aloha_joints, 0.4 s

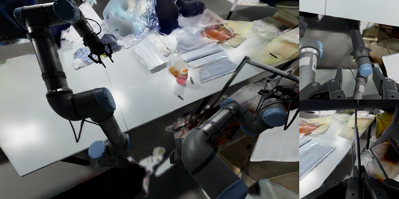R joints -147 -66 -130 -6 102 -6, 197 -757 446, 66 -64 -39, -70 -72 1, 5. L joints -77 -103 -42 -156 72 -15, 410 181 554, -41 -41 -81, 56 -82 13, 48. Camera -181 -19 1086, 52 -3 -85, -8 -100 -1
[-1.344, -1.802, -0.726, -2.728, 1.260, -0.265, 0.55, -2.565, -1.160, -2.276, -0.112, 1.783, -0.107, 0.06]

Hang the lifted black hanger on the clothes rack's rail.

[-1.344, -1.802, -0.726, -2.728, 1.260, -0.265, 0.55, -2.564, -1.171, -2.286, -0.080, 1.783, -0.106, 0.00]
